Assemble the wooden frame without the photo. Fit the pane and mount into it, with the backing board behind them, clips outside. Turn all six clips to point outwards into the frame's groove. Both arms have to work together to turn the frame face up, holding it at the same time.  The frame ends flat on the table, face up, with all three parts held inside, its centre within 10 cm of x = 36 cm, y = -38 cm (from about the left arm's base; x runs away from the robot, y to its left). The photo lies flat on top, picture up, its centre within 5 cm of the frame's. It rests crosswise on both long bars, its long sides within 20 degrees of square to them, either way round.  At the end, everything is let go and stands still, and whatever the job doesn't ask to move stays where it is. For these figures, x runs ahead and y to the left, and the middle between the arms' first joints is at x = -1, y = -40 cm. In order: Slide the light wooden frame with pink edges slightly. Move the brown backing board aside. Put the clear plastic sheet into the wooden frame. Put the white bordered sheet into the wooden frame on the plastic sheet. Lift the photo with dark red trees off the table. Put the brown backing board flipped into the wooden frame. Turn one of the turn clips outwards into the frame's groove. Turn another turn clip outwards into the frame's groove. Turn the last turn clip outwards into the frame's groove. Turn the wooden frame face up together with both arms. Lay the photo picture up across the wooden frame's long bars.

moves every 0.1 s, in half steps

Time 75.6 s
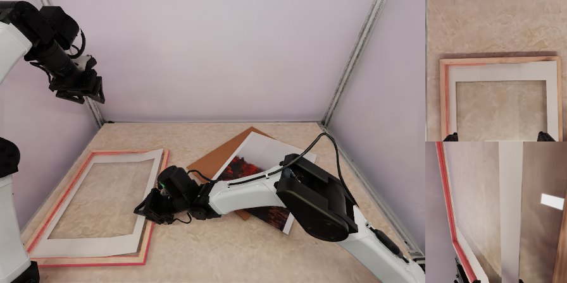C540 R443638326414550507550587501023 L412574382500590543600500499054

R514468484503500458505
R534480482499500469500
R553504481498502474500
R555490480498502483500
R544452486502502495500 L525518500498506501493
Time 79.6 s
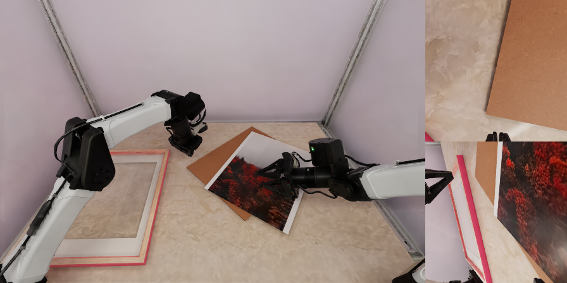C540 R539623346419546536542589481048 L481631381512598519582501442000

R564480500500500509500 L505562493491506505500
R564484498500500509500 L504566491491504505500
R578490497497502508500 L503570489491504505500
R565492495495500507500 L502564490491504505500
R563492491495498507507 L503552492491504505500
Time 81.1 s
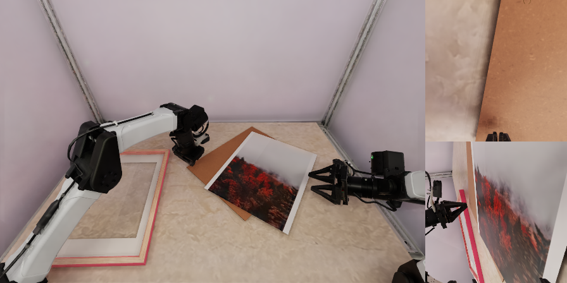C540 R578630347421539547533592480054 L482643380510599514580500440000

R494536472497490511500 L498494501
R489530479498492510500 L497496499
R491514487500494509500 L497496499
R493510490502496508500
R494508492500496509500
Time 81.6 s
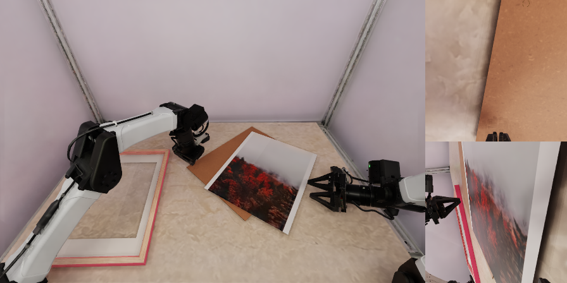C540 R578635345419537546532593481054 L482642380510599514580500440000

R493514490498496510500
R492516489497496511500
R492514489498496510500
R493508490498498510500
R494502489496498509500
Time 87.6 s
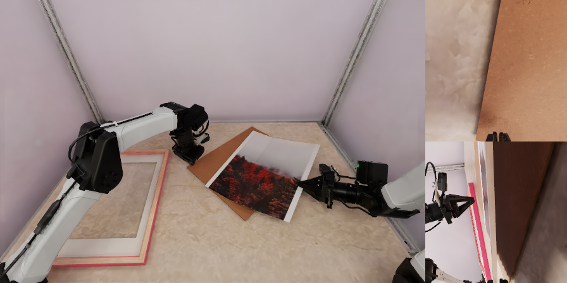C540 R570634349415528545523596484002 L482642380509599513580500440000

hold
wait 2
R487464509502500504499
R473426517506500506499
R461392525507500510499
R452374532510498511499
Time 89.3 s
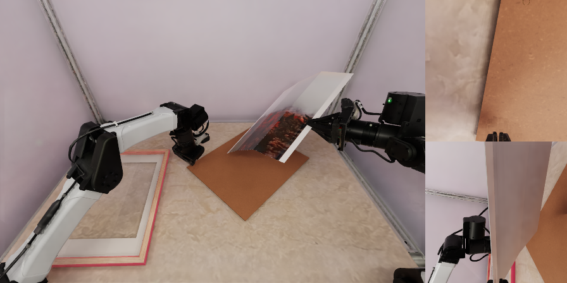C540 R568582363431523569540591509002 L482642380509599513580500440000

R601498560539558420500
R607510561541560419500
R609514565546560417500
R610520562549560418500
R610520558550556419500
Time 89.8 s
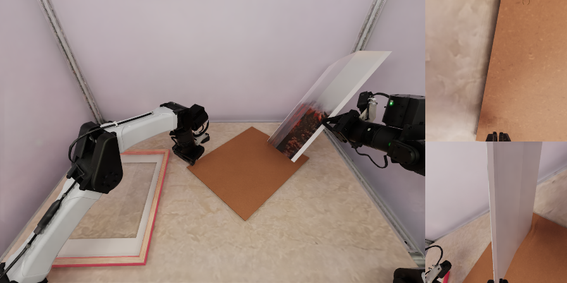C540 R585588372468530590577564506002 L482642380509599513580500440000

R610512558552554423500
R614506553547548430500
R622500547542544437500
R634492536536538449500
R637488527531532456499
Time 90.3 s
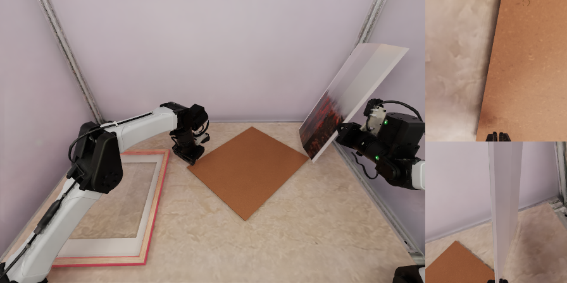C540 R606597379499520598594533494002 L482642380509599513580500440000

R632494519523526466500
R627500514516520471500
R617506511512514476499
R609512510508510477500
R589512510508506480500
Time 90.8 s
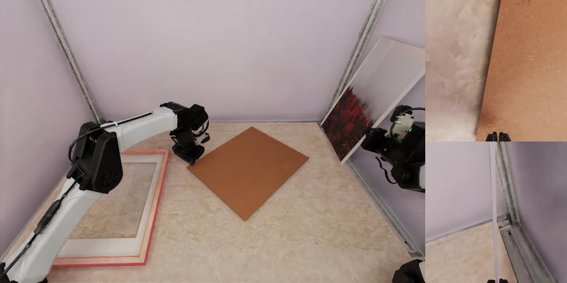C540 R632602379516518597596522480002 L482642380510599513580500440000

R573506514510502481500
R551498516511500483500
R542494519514500484500
R531494520513500486500
R524494519513500486500
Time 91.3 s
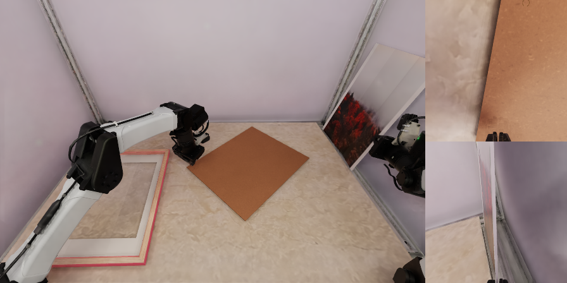C540 R640609379517518597596518480002 L482642380510599513580500440000

R520498517512502489500
R516500514512504489500
R514504513513502491500
R512508510511502492499
R508508507510498497499
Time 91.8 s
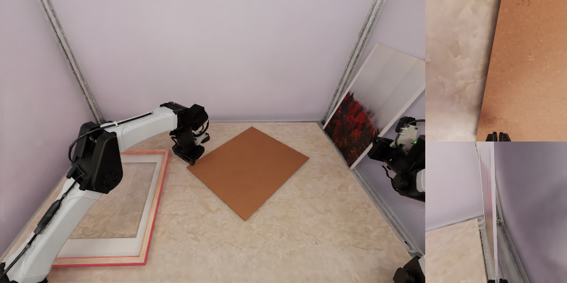C540 R641611380516515598597516481002 L482642380510599513580500440000

R502510504507496501499
R498510501506492503499
R496508502509490504499
R496508502506492503531
R496506505506496503531
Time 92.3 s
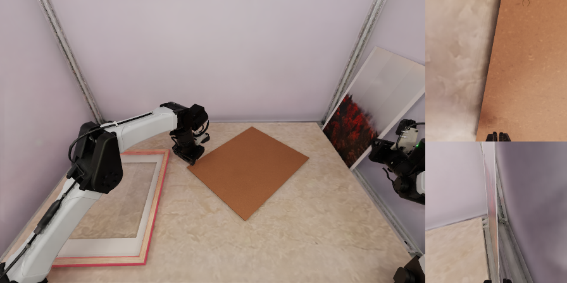C540 R641613380512513598597518486019 L482642380510599513580500440000

R496504505505498502525
R499502503
R499506503
R499508503
R501508502
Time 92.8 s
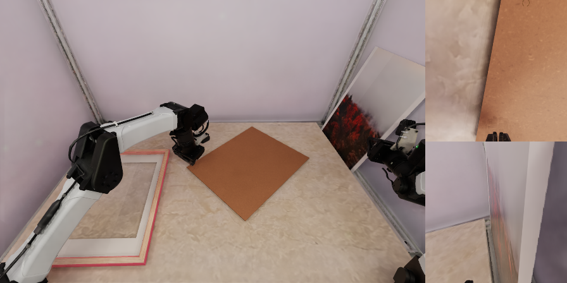C540 R641613380511512599597519487031 L482642380510599513580500440000

R501504502
hold
hold
hold
hold
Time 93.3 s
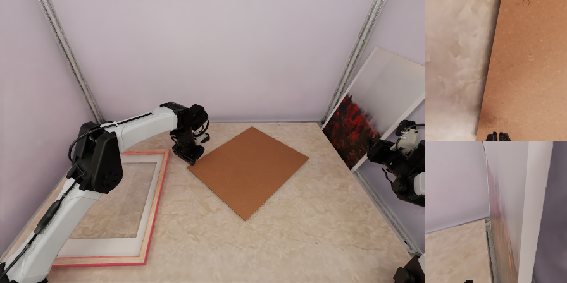C540 R641613380511511599597519487031 L482642380510599513580500440000

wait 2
R497500481 L503500496
R494498463 L505500493
R489496445 L503500494
R490476438 L500500496
R469458442509500495500 L499502494
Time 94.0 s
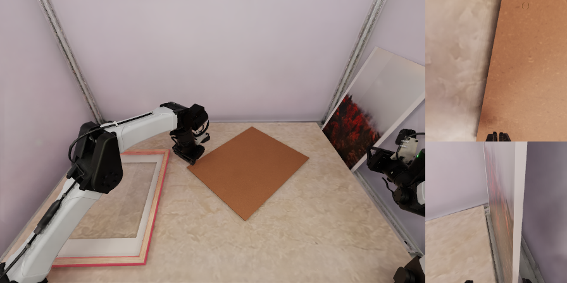C540 R639617373512516598597521485031 L482642381510599514580500440000

R446458449509498495500 L499502494
R442466463507498496500 L499502494
R430476474504496503506 L498500492
R426486480499498507506 L499498494
R438494481497500511500 L500494496
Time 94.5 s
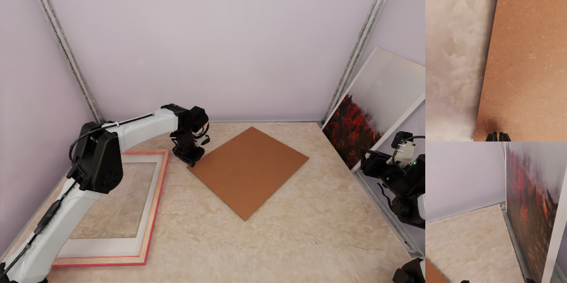C540 R625613366508513599597521489037 L482644380509599512580500440000

R441504486489496522500 L501488502
R450514490481494533500 L501486502
R449526493472492542500 L501486502
R438530494471488547500 L501488502
R433532497468486551506 L501490502
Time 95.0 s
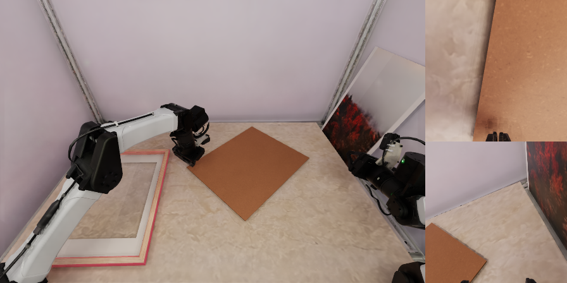C540 R614616364499524597592538491038 L482643380509599513580500440000

R432526500469486553506 L501494502
R430520501471484552506
R426516501472482553500
R424514502473480552500
R423512500473480552500
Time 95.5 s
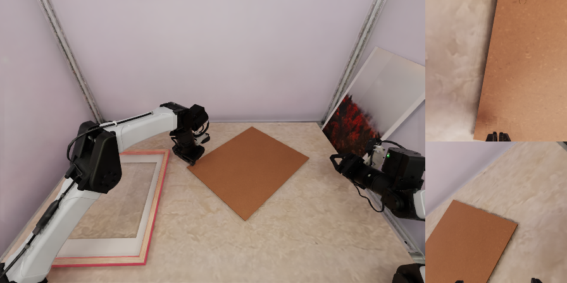C540 R602621363482538591578562489044 L482642380510599514580500440000

R421512501473480552500
R420516499470480554500
R419518497470480554506
R419516497470480554506
R418514498473478555506
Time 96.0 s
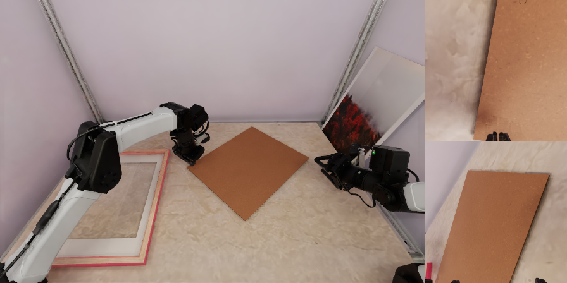C540 R588626362462544581558580484050 L482642380510599514580500440000

R419510500473478555500
R420508499474478554500
R422500503478480552500
R430498505487482548500 L497506499
R438500508491482543500 L497506499
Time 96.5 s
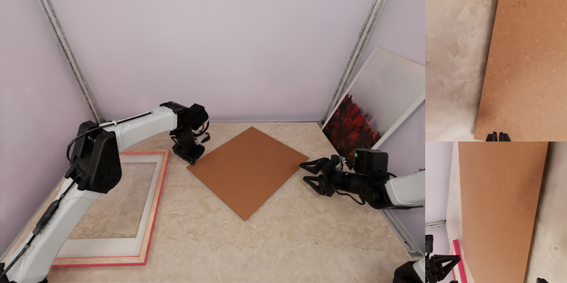C540 R576633361442544569534589471052 L482641380510598514580500440000

R455502510499486532500 L496506497
R469502510506488524500 L497506499
R478498509509490518500 L497506499
R482496505511492512500 L497506499
R485498501509492509500 L499506498
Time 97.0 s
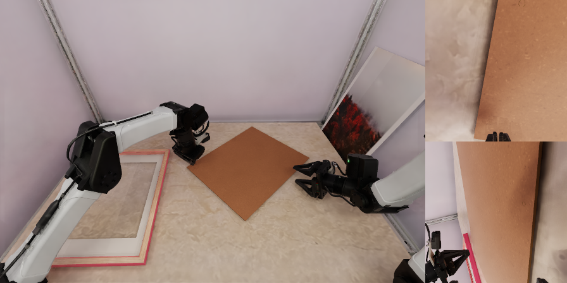C540 R572637362436538567524592470052 L482641380510599514580500440000

R487500498508494507500 L499506498
R489506497508494507500 L499506498
R490510494507494505500 L499506498
R490506494507492505500 L499506498
R489496497506492503500 L499506498
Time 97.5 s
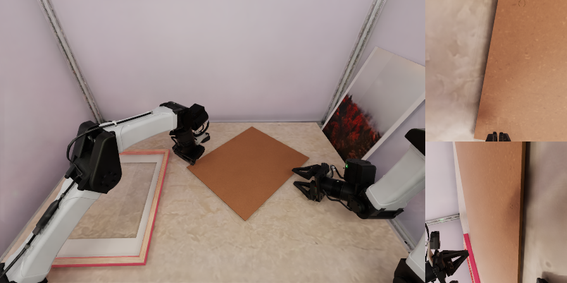C540 R572640362435535568522593472052 L482641380510599514580500440000

R490490498506492503500 L499506498
R489490497504492503500 L499506498
R491494496502494504500 L499506498
R491496496501494502500 L499506498
R493496495 L499506498
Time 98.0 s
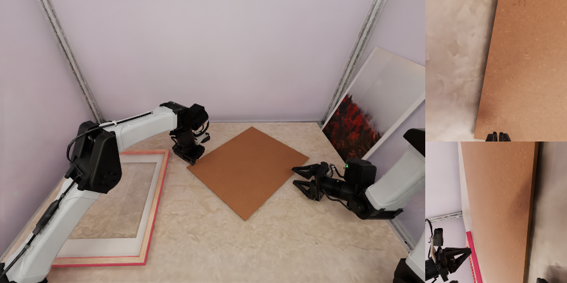C540 R571639362434533567522594475052 L482641380510599514580500440000

R495498496 L499504498
R496498497
hold
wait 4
R500502500 L501506502
L499510503
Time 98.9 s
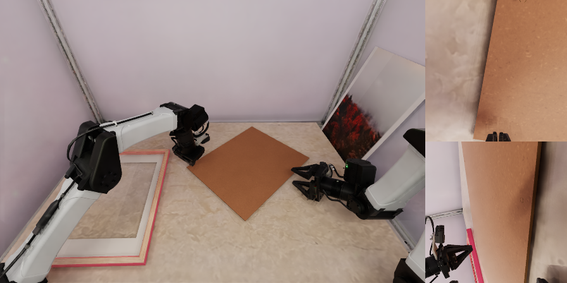C540 R570639362433533566522594475052 L482642380509599513580500440000

R501504502 L500514504
R501504502 L500514504
R501506502 L501514506
R499506503 L500518504
R499508503 L500518504
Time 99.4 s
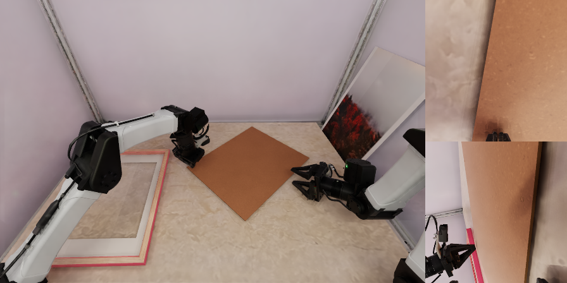C540 R570639362433533566522594475052 L482645380509599513580500440000

R499508503 L502518504
R502510504 L501518502
R502510504 L497522499
R502510504 L495524496
R501508506 L494528492
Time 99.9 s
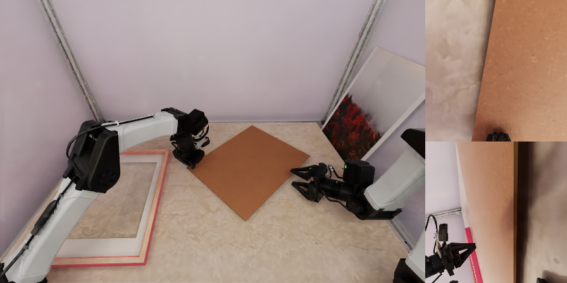C540 R570640361432534565522594474052 L482646380510598515580500440000

R501506506 L494528492
R501506506 L494528492
R496504514 L494528492
R491504521 L494528492
R485502528 L494528492
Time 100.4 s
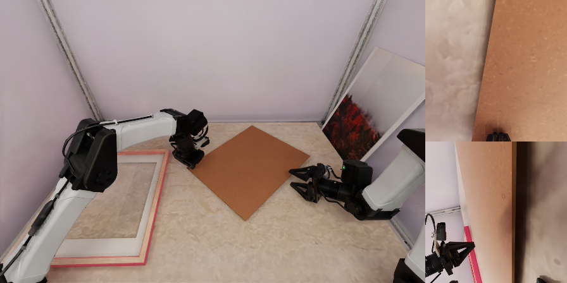C540 R568640361431534565522594475052 L482646380511598516580500440000

R485500535 L494528492
R486500537 L494528492
R488502538501506502500 L494528492
R487504536499506503500 L494528492
R489506535498508501500 L494528492
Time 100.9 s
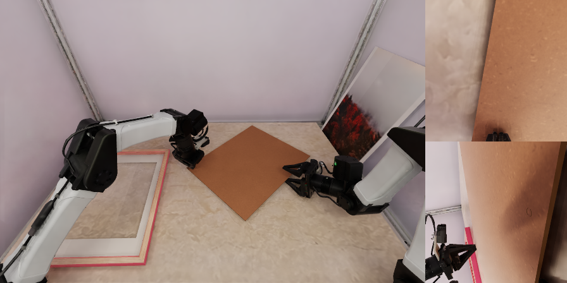C540 R564640366431533564523594477052 L482646380511598516580500440000

R494504528498508501500 L494528492
R500502522498508501500 L494528492
R507492517500506504492 L495506496
R507480514503506505492 L496486497
R507466514506506508482 L497464499
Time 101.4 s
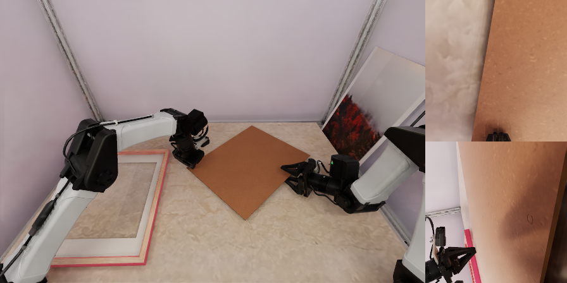C540 R563640367431534565523594475043 L482646380511598515580500440000

R504454512509504509487 L494442501496500502500
R504444512512504510480 L479424500500498500500
R506438511515502510488 L464422496500496500500
R505440509514502509492 L457424496500494500500
R506448506512502510489 L455410501504492498500
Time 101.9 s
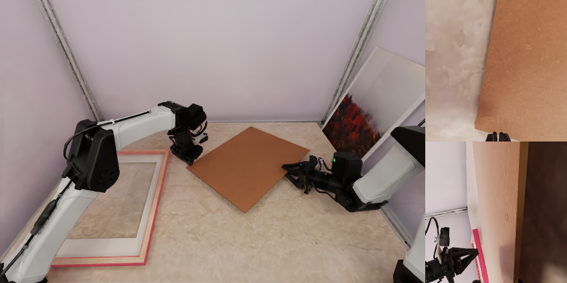C540 R563636368431530566520595477019 L480640380509599513581500441000

R507454505511502508489 L459406504506494494500
R507458505511502508492 L466412500506494494500
R507460505510502506500 L470424498506496494500
R507460505510502506500 L474436498505496497500
R508460507510502506500 L477444499505496497500
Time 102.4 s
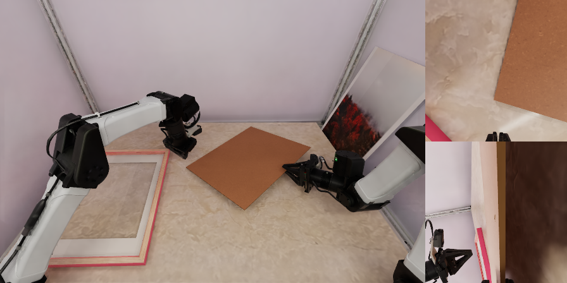C540 R563633367430528566519596479009 L475632380510598515583500444000

R508462507510502506500 L479444500505496497500
R510466506508502507500 L478442500505496497500
R510466506508502507500 L476438501505496497500
R510466506508502507491 L479440502507498496500
R510468506510504506491 L483444502506498494500
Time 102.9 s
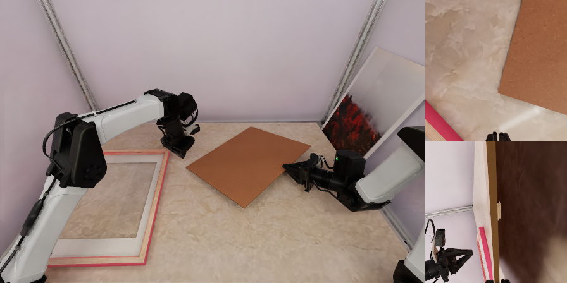C540 R562632367430527566518596480004 L474631380509599514583500444000

R511468508510504506500 L488446502506498494500
R512480505505504504500 L489450501506498494500
R512484505504504503500 L489454501505498497500
R512486505 L489454501505498497500
R511490503 L490458503505498497500
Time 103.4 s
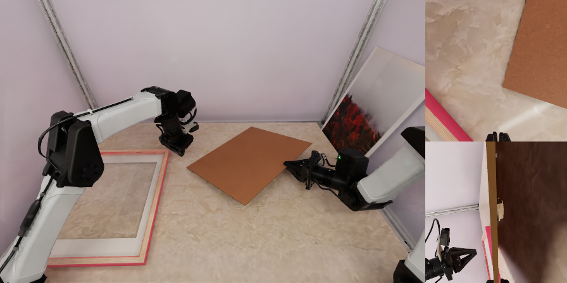C540 R563629368429524567516597482003 L473628379510598515583500445000

R507494505 L493466504505500497500
R505494504 L498480505
R503494505 L502494504
R502494504 L504502503
R502494504 L504506503
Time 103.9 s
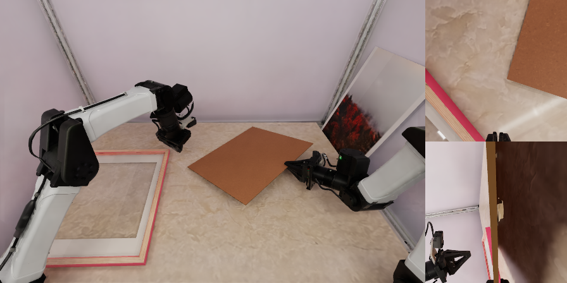C540 R564629368430524567516597482003 L472624380511598517584500446000

R502494504 L504506503
R502494504 L504506503
R499494503 L504506503
R499494503 L503508501
R498496501 L502512499
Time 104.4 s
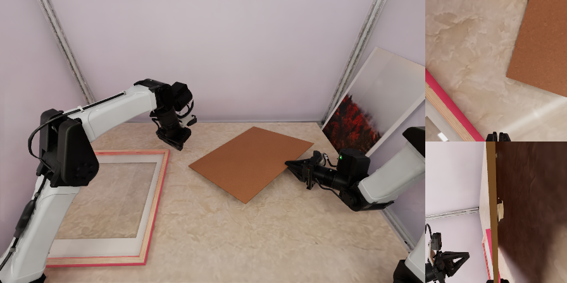C540 R564629368431524568516597482003 L472622381512598518584500445000

R498496501 L501516497
R498496501 L501516497
R498496501 L501514497
R498496501 L501514497
R498496501 L501514497
R498496501 L501510497
R498496501 L501504497
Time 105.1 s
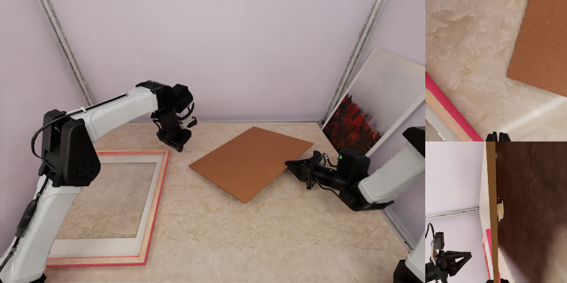C540 R564629368431524568516597482003 L472624380511598517584500445000

R498496501
R498496501
R498446501520498503498 L465472498504490498500
R498398501537496505498 L429444499508480498500
R492354497554494499498 L398414500512472496500
R486328496567490490498 L382370512522464491500
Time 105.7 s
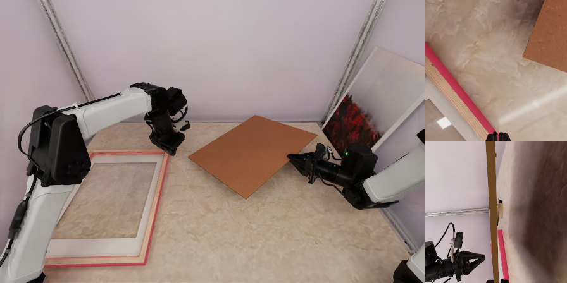C540 R564617369430514570515599495003 L463623378508599514586500449000

R474332489572484469498 L380348521530462489500
R462348484573480450498 L381358515529460491500
R450370483571480433498 L384378507524462494500
R444386484569480425498 L383394501519462497500
R438414481567480422498 L378400496514462497500
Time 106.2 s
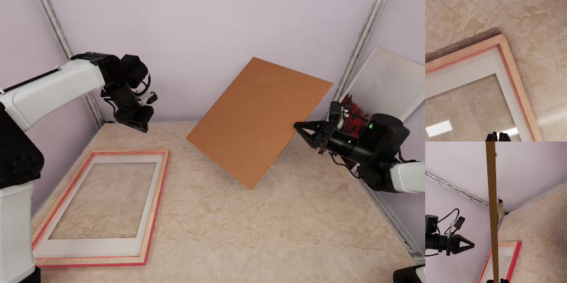C540 R559585366426500567539581543003 L443601381509595530595501468000

R438436481567482422498 L374396492514460497500
R436460477568482423498 L375386491517462498500
R432470475571482424498 L376374493520462496500
R430476471577482428498 L377368490523462497500
R430472471583480431498 L377370486522462495500
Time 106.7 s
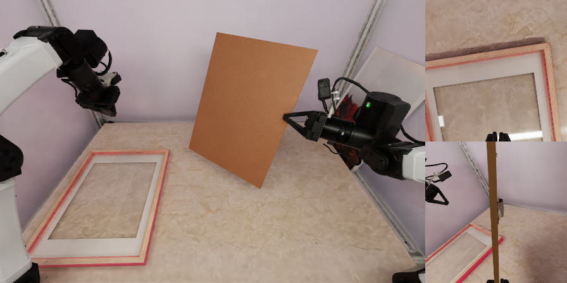C540 R547576361418506557555536575003 L420585383504592538599500489000

R430478471590480435498 L414402482515472499500
R430480471593478437498 L449436481511482499500
R430488469598478441498 L482472483503490501500
R429496468600476445498 L493492488500492500500
R429508468602476449498 L495490491502494499500
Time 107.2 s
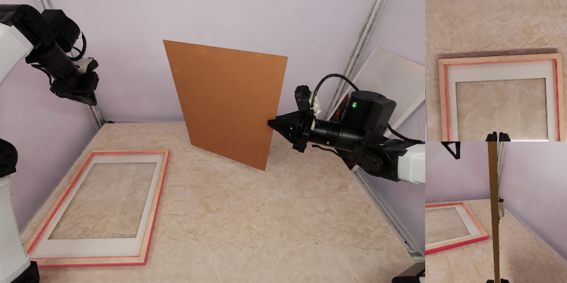C540 R535575353412508547544476587003 L412576382501591542600500497000

R430522469604476452498 L494488494503494501500
R431546476605476456498 L495488496503494501500
R433570476605476458498 L495488496
R436594477604478461498 L496488497
R436600473606476465498 L499486498
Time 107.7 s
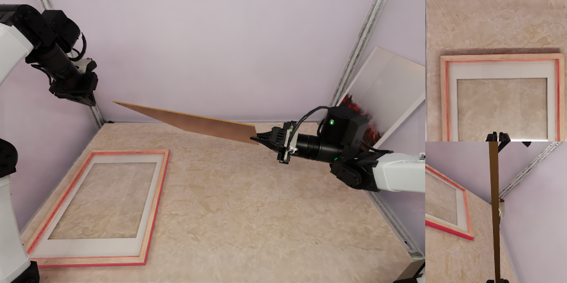C540 R524585348407508536518425563003 L411576381499591541600500500000

R427590473604474470498 L500486500
R416578474600472475498 L502488499
R398560479587472481498 L502488499
R385550484576472485498 L502492499
R364532495560476489498 L500496500
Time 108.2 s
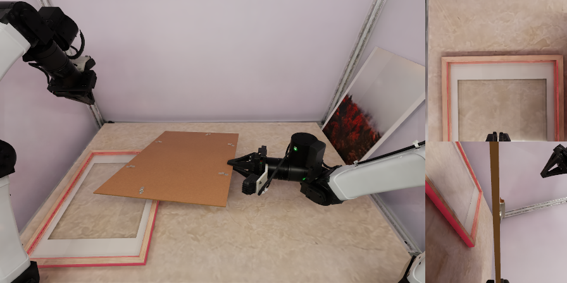C540 R508603344403511523495404526003 L411575381499590543600500500000

R350516507551480494498
R345512514541484496498
R343522515533486494498
R346540516526488489498
R346554513519490485498
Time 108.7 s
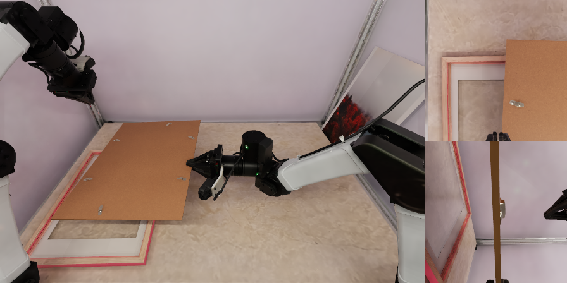C540 R479604346401508512492400503003 L411574381499590543600500500000

R354562511516490483498
R359566507516490483498
R382566503514492484498
R402566502510494485498
R434566499507496487498
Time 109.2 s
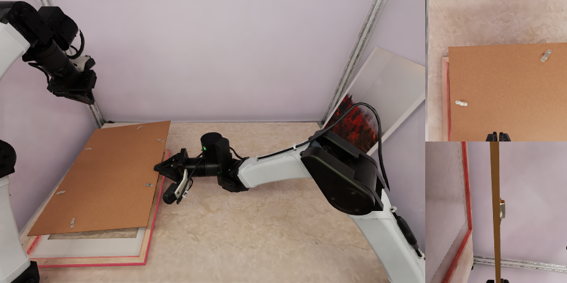C540 R456612348401514507486401494003 L411574381499590543600500500000

R452562496505496488498
R469560494504498491498
R476554492504498495498
R477550492
R478548493
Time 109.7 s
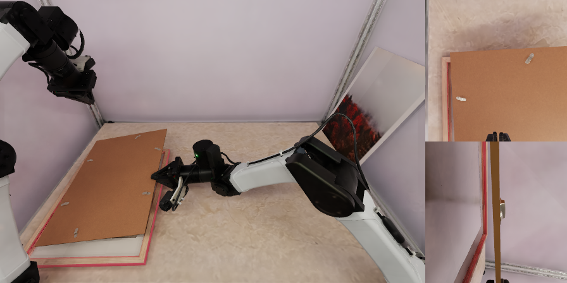C540 R453622348402519506480402495003 L411574381499590543600500500000

R478542493505498502498
R478534493507498505498
R478518493508498507498
R480504492508498507498
R480494492508498507498
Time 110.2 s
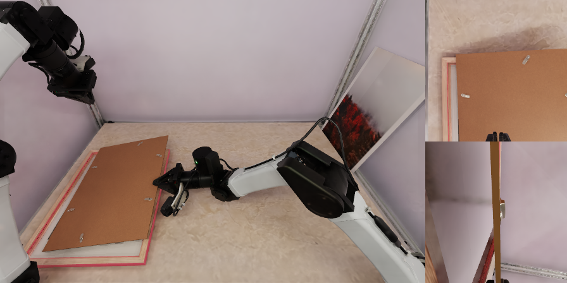C540 R453629348402521506479402496003 L411574381499590543600500500000

R480492492508498507498
R480492492508498507498
R480492492508498507498
R484496491507498505498
R489502492
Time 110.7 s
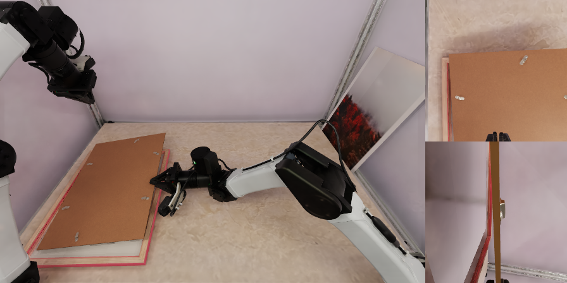C540 R451627347402518506482402492003 L411574381499590543600500500000

R495506496
R501506502
R502504504
R502500504
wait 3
R499502498
R497506495
R499508494500502500498
